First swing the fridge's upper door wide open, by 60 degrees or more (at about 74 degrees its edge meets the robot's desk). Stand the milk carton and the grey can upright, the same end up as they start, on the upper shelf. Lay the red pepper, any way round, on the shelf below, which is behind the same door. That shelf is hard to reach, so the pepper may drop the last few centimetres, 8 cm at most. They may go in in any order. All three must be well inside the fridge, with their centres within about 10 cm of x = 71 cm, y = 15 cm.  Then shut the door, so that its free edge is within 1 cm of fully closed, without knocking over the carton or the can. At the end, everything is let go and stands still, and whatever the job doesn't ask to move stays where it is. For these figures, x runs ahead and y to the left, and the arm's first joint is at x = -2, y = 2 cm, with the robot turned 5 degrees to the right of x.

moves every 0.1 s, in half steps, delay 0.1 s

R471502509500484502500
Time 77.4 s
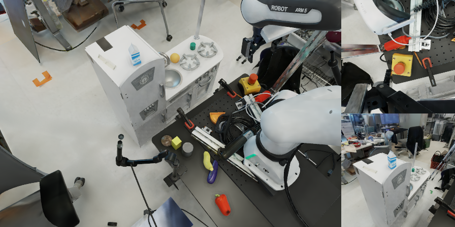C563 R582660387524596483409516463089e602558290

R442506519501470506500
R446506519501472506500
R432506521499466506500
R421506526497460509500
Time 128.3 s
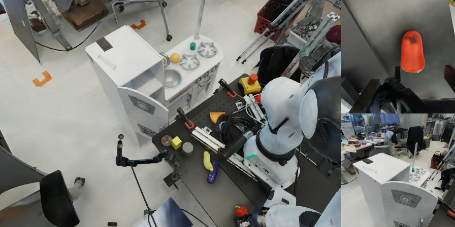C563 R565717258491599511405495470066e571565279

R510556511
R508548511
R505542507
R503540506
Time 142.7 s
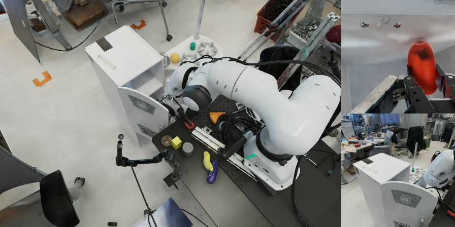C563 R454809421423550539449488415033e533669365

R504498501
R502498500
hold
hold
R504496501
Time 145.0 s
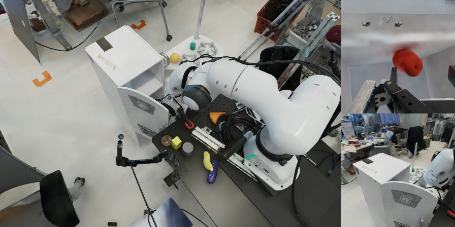C563 R455809421423551539448487415075e533668365

hold
hold
hold
hold
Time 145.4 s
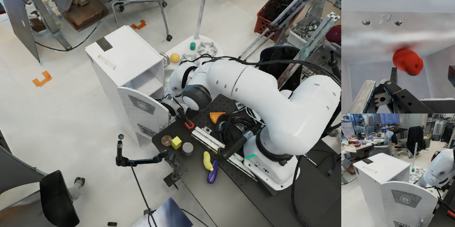C563 R455809421423550540448487415075e533668365

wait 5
R507488481494490503500
R516474463486480504500
R529456439481464505500
R535438414476446502500
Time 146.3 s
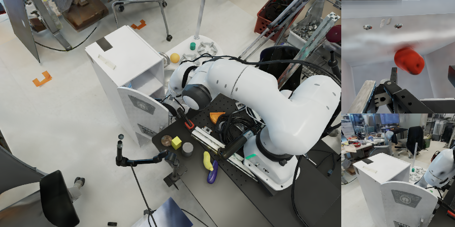C563 R457808421421548538448481417075e532665366

R536422393473434498500
R540410380473430496500e473372524
R543400372474426492500e472366516
R550396365474424490500
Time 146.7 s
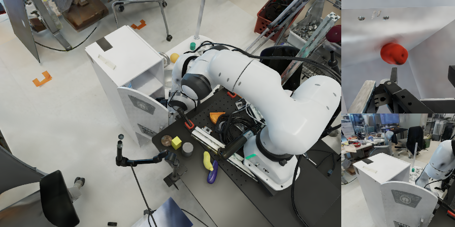C563 R462798413413548516467469411075e531654370

R538422381480438489500
R544414382484436488500
R549406375488432488500
R559384373492424487500
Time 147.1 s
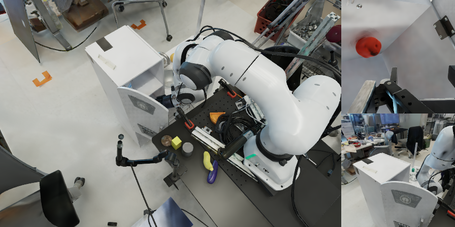C563 R466787404413549494485463408075e529641372

R551406397496438486500
R554390403500436488500
R555376410511436492500
R562358417519434495500
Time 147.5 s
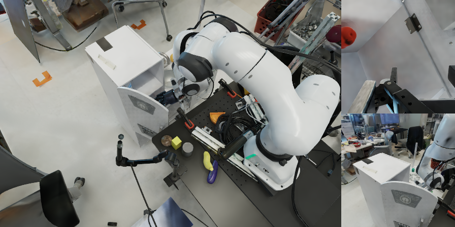C563 R470773398416550478503464407075e528627370

R554388429517446495500
R555380435524446498500
R557372434530442499500
R562358434535436501500
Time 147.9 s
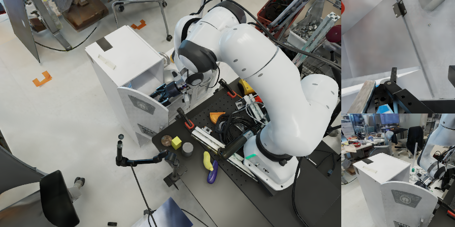C563 R474756397419552472517475405075e529612367

R563342436536432500500
R553378437526444498500
R555380435524442496500e548380458
R558382430525436494500
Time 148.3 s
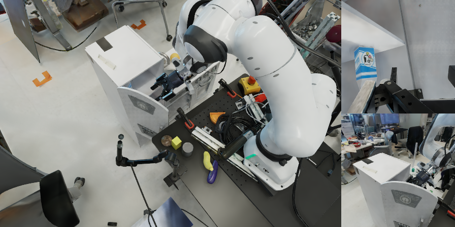C563 R477736396422553467533490406075e533596361

R564376429527428492500
R564366433531426491500
R564366431531424491500
R566374429531424489500
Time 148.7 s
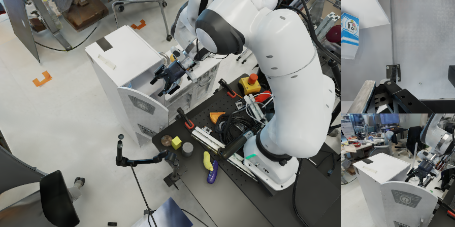C563 R480718392430556455554500416075e540582355

R571390426532424487500
R576404427532424487500e592408443
R579422425534426485500e593418447
R580434429534428485500
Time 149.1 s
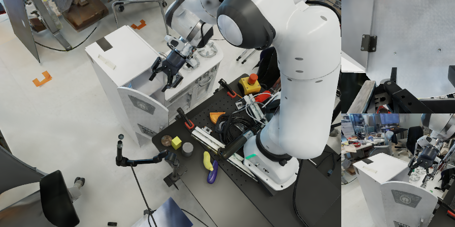C563 R484701383444562444575507434075e549570347

R580448427536428486500
R579460425538428486500
R579474423540428486500
R581484423543428487500
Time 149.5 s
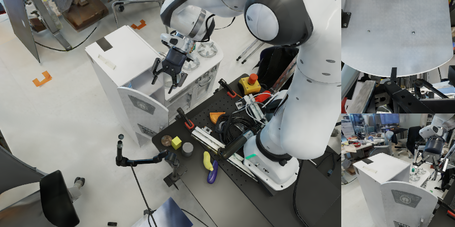C563 R490693372461568438589511455075e559562340

R581492423543428487500
R581496425543426489500
R580502427543426489500
R578506429541428492500
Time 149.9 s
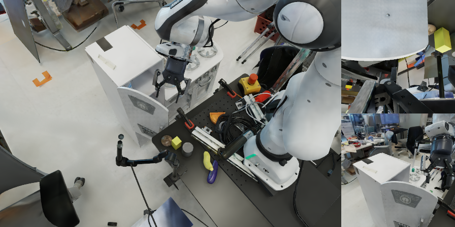C563 R497692357480576438598511481075e566558334

R562504458537442492500
R559508462538444494500
R559510464538442494500
R553510476536448494500
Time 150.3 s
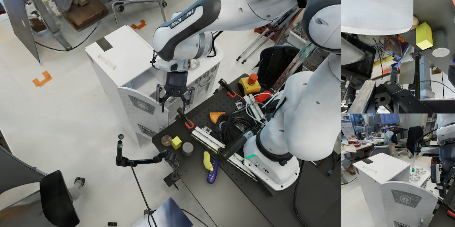C563 R503694345494581442600509502075e572555330

R550512470538448494500
R546512473538448496500
R543512475536448498500
R538512482535450501500
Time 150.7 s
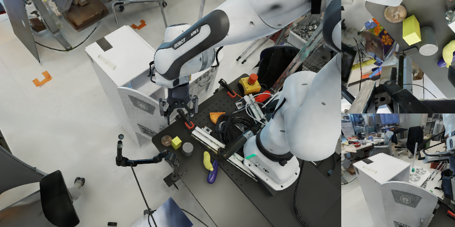C563 R508696335505585447598505518075e576554327

R531508493533454503500
R525506504533458503500
R520504511531462503500
R515502516529466506500
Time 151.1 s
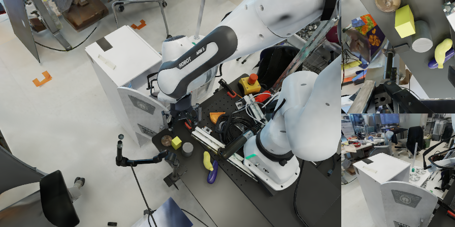C563 R512699328512587452596503528075e578554325

R511500521527466506500
R509498521527468506500
R508498523525468506500
R505498521525468506500
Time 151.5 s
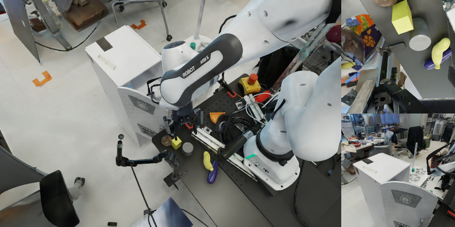C563 R514700326514588455595502532075e579553324

R502496526525468506500
R501496530525470506500
R497494535523472506500
R496494537523474506500
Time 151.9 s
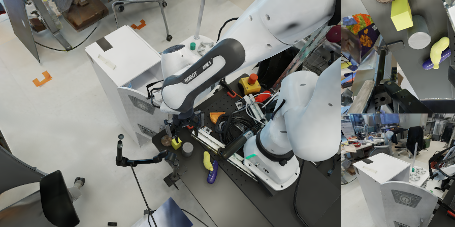C563 R515700324515589456594501535075e580553324

R496492539521476507500
R496492539521476507500
R499492535519476505500
R504496528516478501500
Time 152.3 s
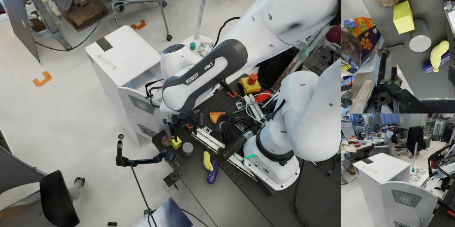C563 R513699326514591461593502537075e581553324

R510500523512480500500
R513504518510484498500
R512508514506488497500
R510506511504492497500
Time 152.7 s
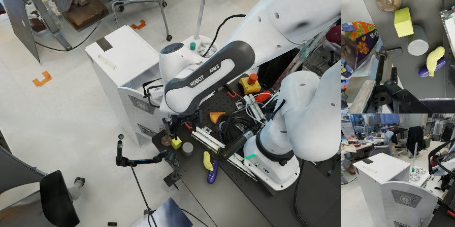C563 R513699328515593466590501543075e583553323

R505506507
R503504504
R500504502
hold
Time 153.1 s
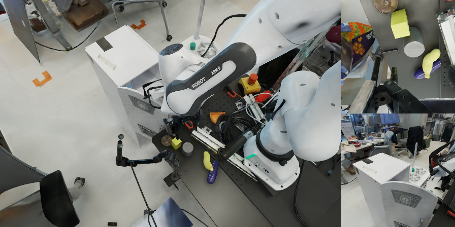C563 R514699329516593467589500545075e582553323

hold
hold
hold
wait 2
R496498503
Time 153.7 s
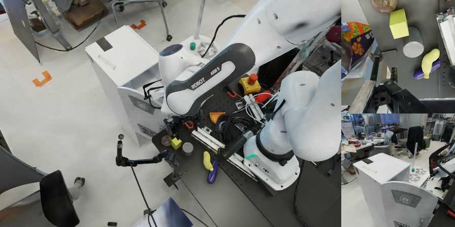C563 R514699329517593467589499545075e582553323

R496498503
R496498503
R499528494
R502556488500496500500
R507578479
R510590470498494498500
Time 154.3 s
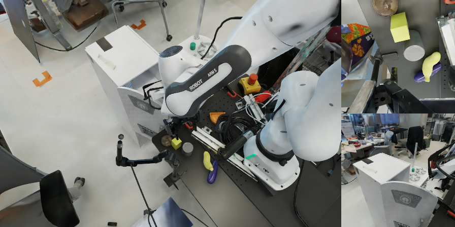C563 R514704329516593468589500546075e577554323

R511588468
R510578472
R507556479
R503544481
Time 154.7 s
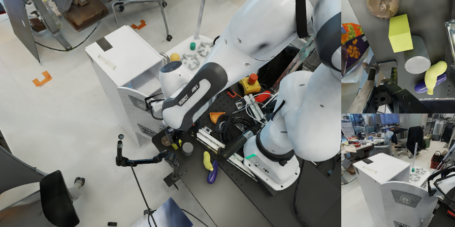C563 R516715326519593468588499548075e566556323

R500534484
R498530484
R498526484
R498524484
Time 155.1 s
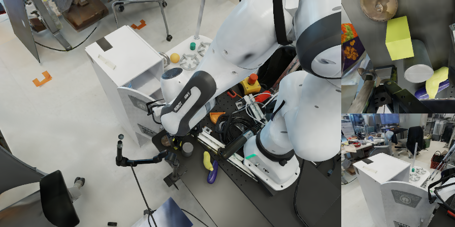C563 R517720325519593468588499548075e560558322

R496522485
R496522485498498502500
R498518486e481508509
R498518486e484508513
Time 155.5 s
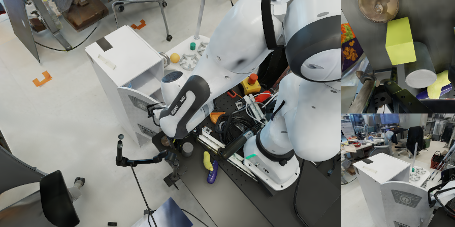C563 R517723324519593468587499549075e557560322

R498512490498502502460
R499506496498504500460
R500502498498502500460
R497500496498502500460
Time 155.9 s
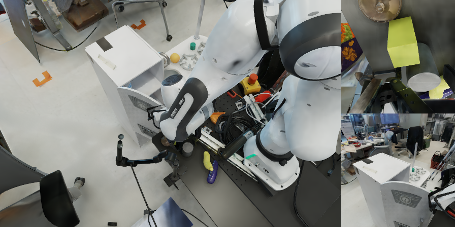C563 R517724323519593468587499549054e555560324

R497500494498502500460
R499500494500502500460
R499500494500502500460
R499500496500502500460
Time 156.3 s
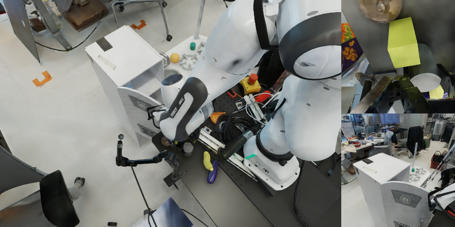C563 R517724323519593468587499549043e555560324

R500500498500502500460
hold
hold
hold
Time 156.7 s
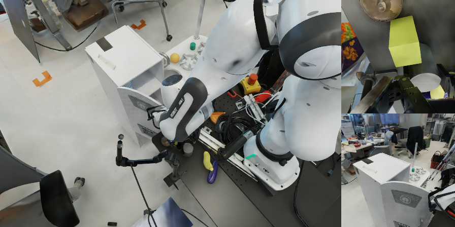C563 R517724322518593468588500548043e555560324

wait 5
R504476499
R506452497500502500490
R508412501498510502490
R517376503496516503490
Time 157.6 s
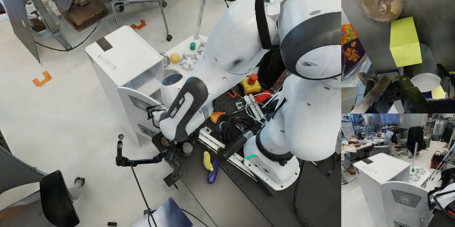C563 R515722322517593468589499546043e560559323

R525356514495530505490
R532350523495540507490
R535386517495530505490
R535426507496518503490
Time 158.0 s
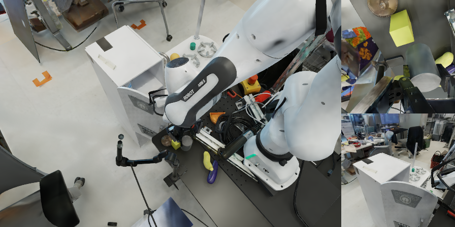C563 R515705326509593464595502530043e576554322

R532460495498506500490
R527482494
R523490494
R520492497
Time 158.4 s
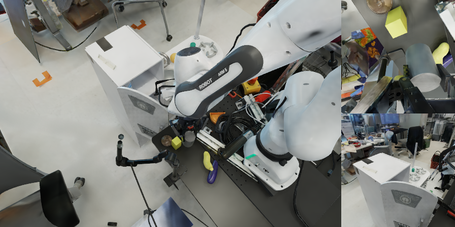C563 R517701326506593463596504526043e587552320

R514490498
R508490499
R504492497
R502496498
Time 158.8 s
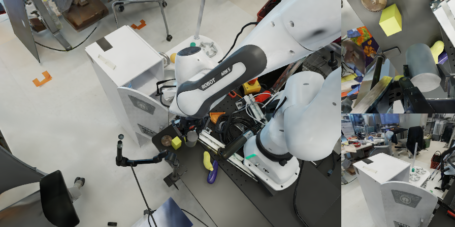C563 R519700326508593463596503527043e589552320

R499498496
hold
hold
hold
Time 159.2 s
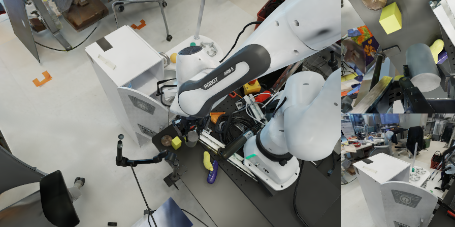C563 R519700325508593463596503527043e590552320

hold
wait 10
R497494521498516502490
R496484541495530505490
R495476559493544507490
